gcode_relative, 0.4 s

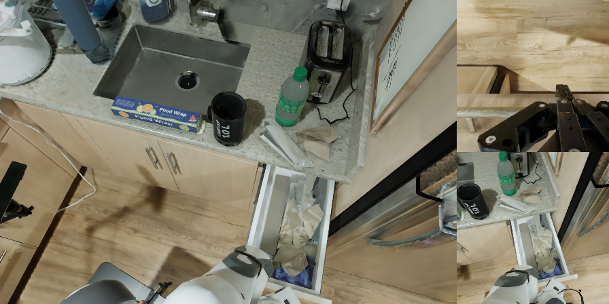R 321 -217 -92, 14 1 -99, -20 98 -2, 1. Camera 274 -125 942, 39 20 -90, 46 -89 0

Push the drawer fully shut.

G91 G1 X90.7 Y18.9 Z-2.4 A1.3 B-7.1 C0.2 S0.6
